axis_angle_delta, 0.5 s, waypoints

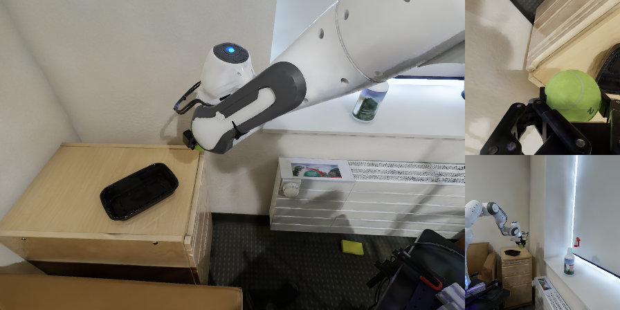R 784 70 109, 40 2 -92, -7 100 -1, 65. Camera 299 371 605, 53 -47 -70, -67 -75 0

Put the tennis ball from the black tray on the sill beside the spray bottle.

position: -6.5 -17.0 1.3; rotation: 0.08 0.09 -0.99 16.3; gripper: 2.6
